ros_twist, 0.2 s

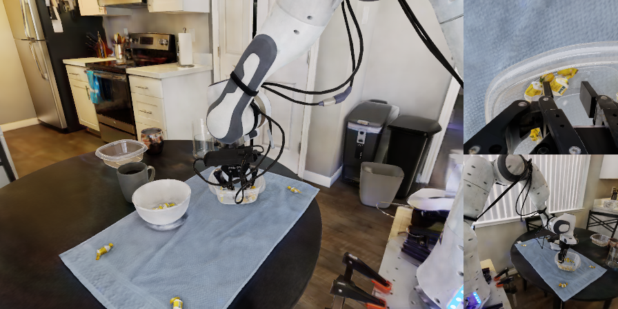R 544 -50 27, -15 -6 -99, 89 43 -16, 33. Camera 130 571 502, 53 -74 -41, -82 -58 -1

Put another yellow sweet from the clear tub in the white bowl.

twist: {linear: {x: -0.011, y: -0.002, z: -0.026}, angular: {x: 0.00, y: 0.00, z: 0.00}}
gripper: {position: 0.033}
